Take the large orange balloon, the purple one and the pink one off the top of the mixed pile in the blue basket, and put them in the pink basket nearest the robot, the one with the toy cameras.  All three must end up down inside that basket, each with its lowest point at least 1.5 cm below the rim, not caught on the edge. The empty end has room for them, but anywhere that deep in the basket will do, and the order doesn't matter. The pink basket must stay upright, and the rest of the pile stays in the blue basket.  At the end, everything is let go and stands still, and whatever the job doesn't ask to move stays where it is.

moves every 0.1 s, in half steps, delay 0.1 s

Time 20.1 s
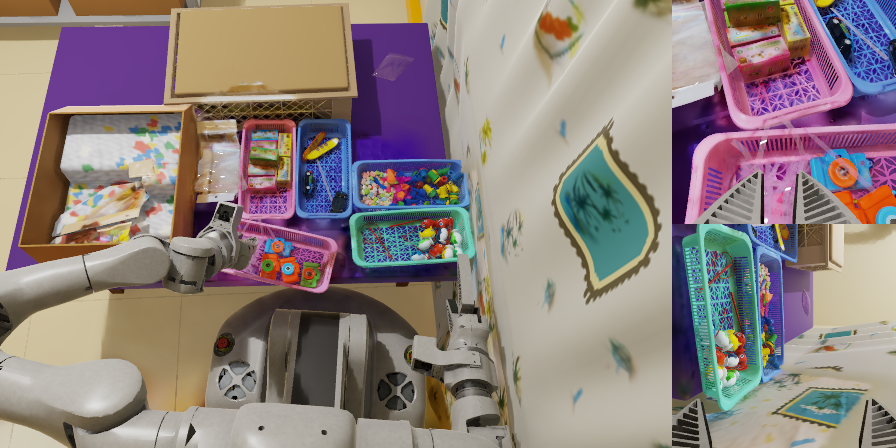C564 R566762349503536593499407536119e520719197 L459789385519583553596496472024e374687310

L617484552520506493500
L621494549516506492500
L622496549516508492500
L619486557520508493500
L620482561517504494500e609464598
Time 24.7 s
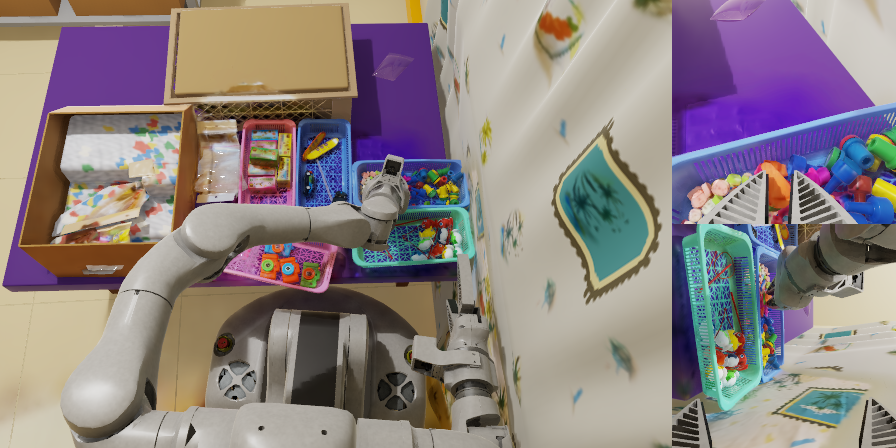C564 R566762349503536593499407536119e520719197 L539800430523568569596496472017e455693343

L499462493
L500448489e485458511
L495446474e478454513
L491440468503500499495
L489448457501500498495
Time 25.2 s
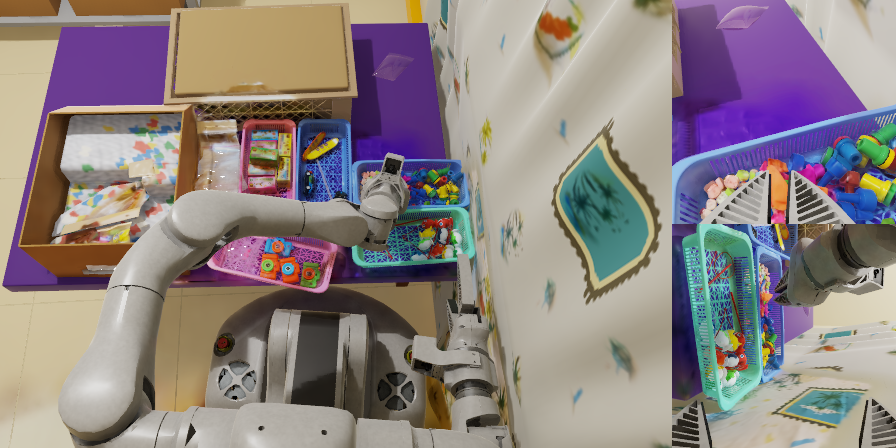C564 R566762349503536593499407536119e520719197 L538791424522569569596497472010e452687345

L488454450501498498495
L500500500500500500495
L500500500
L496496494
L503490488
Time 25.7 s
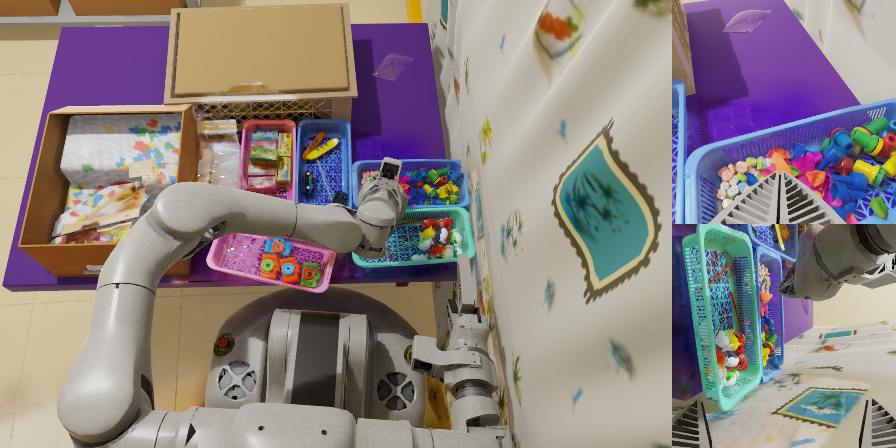C564 R566762349503536593499407536119e520719197 L536788419522570568596498472000e448683346

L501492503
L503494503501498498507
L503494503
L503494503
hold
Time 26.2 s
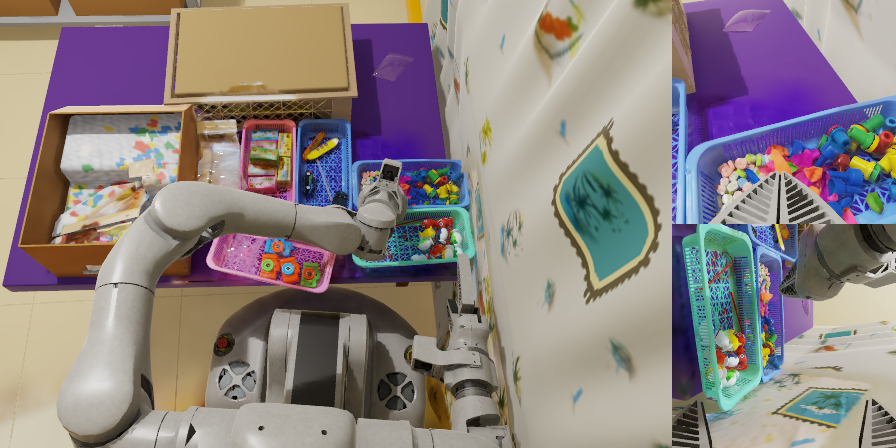C564 R566762349503536593499407536119e520719197 L536787419522569569596497472000e448683346

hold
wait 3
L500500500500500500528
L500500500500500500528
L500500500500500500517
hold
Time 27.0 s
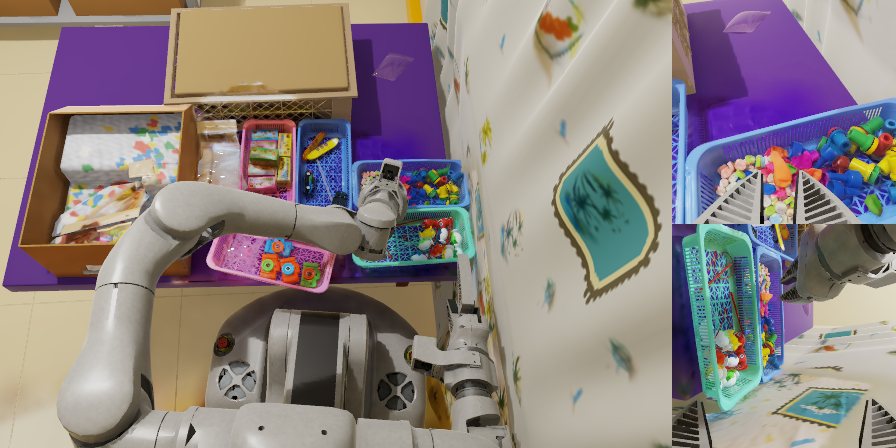C564 R566762349503536593499407536119e520719197 L536787419522569569596497473026e448682346

hold
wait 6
L504508510490502503500
L507518520481504505500
L509522532475508507500
L510524530475508507500e557472486
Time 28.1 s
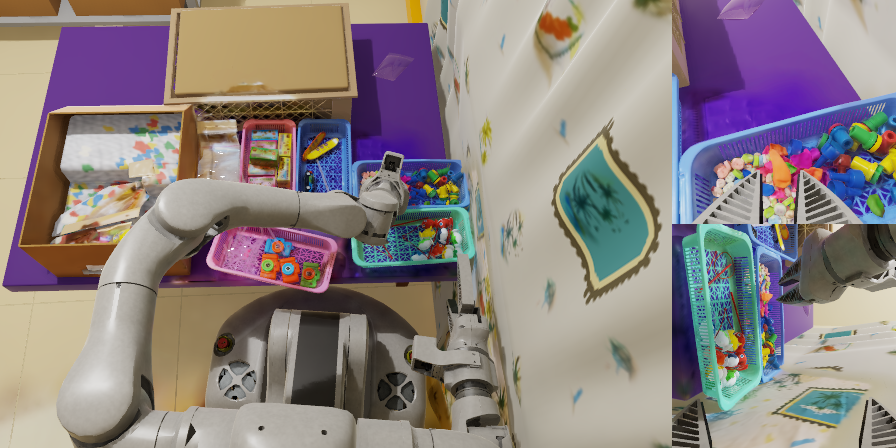C564 R566762349503536593499407536119e520719197 L537790422521577560596496471026e452681345

L508516523483506506500e555478486
L510508517491504505500
L507516509492502503500
L505522504493502501500
L504520501493502501500
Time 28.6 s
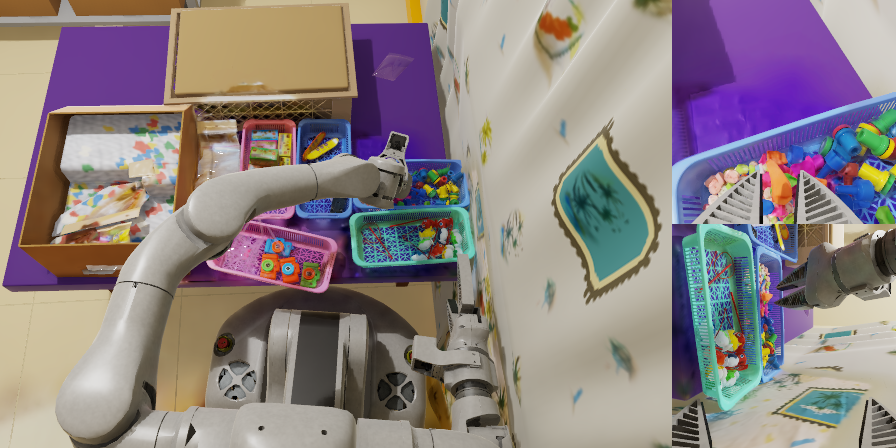C564 R566762349503536593499407536119e520719197 L538794427520583552595496470026e462679342

L503518499493502501500
L503516497
L501516496495502502500
L501516496
L503516497
